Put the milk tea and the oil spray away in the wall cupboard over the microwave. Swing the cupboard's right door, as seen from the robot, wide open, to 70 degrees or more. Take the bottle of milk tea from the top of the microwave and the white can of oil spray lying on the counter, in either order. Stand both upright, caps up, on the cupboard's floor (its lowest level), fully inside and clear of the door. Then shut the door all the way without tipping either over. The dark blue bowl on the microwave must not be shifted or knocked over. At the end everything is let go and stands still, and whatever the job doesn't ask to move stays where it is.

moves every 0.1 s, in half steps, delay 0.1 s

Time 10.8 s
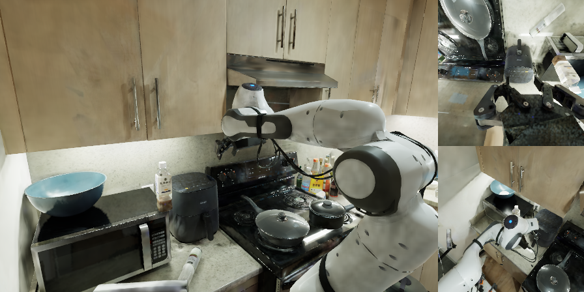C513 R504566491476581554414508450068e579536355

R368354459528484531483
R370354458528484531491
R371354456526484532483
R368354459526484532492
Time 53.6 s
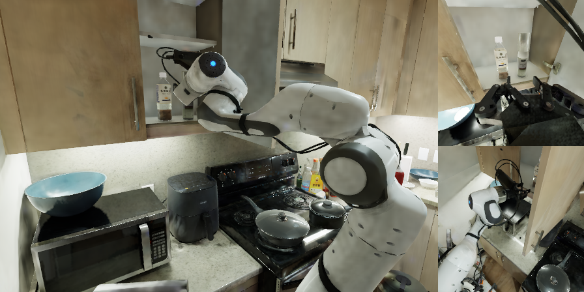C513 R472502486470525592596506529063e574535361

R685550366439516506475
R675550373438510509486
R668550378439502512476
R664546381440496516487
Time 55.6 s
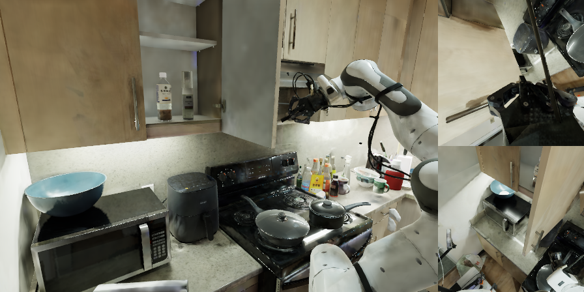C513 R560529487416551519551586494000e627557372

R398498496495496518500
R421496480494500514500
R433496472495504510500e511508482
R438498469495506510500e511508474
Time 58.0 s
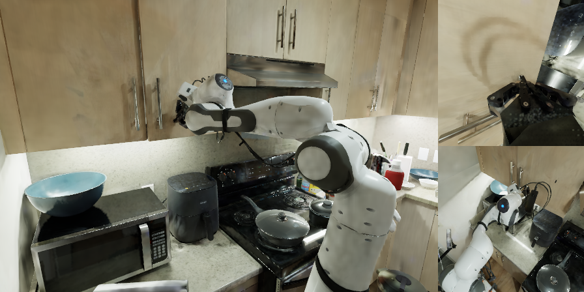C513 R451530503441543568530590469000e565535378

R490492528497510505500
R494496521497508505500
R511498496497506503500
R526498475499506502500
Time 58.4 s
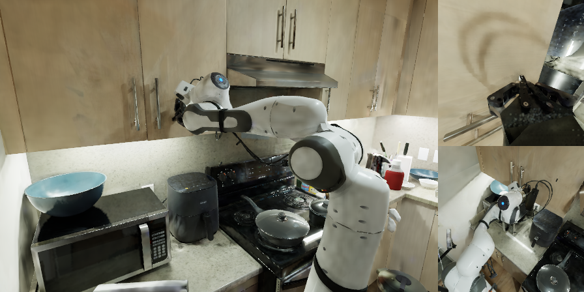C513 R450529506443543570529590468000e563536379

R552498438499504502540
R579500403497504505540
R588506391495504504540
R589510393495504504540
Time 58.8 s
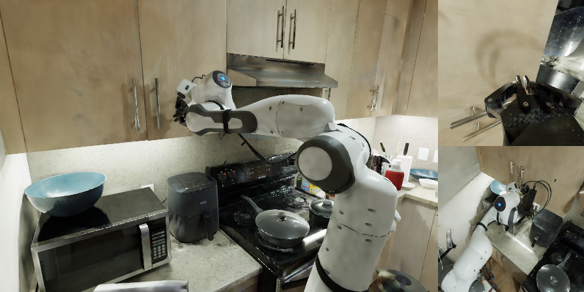C513 R454527500443542571528591469021e567535376

R566516423495502504540
R544520453497502503540
R527522479497504503536
R514520491497504503524
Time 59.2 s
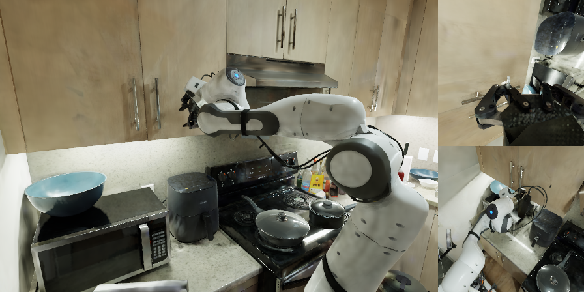C513 R462526490443542570528591468070e577535367

R510516497497504503512
R510510497
R510506497
R509500495
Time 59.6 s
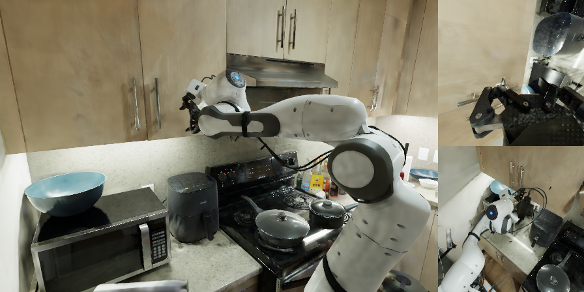C513 R462529489444543570528590467088e578535366

R506498494
R505498494
R503498497
hold
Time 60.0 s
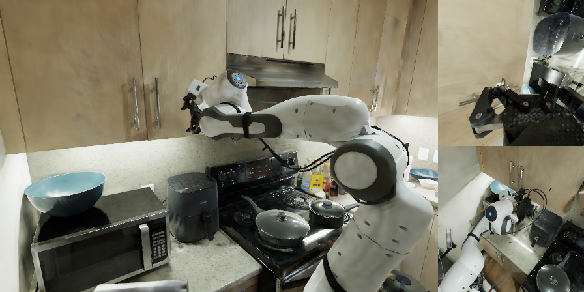C513 R463529489444543571526590466088e579535365

hold
hold
hold
hold
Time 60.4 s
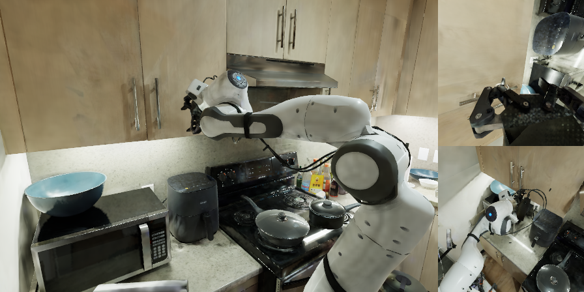C513 R464529488444543571526590466088e579535365

hold
hold
hold
hold
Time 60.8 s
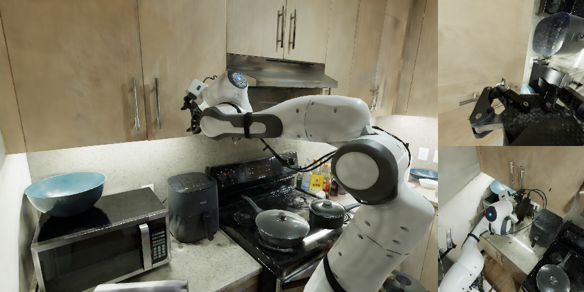C513 R464529488444543571526590466088e579535365

hold
hold
hold
hold
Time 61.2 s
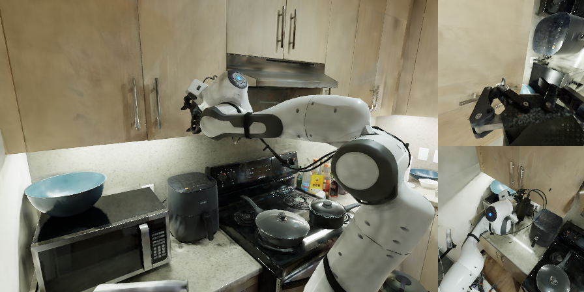C513 R464529488444543571526590466088e579535365

done
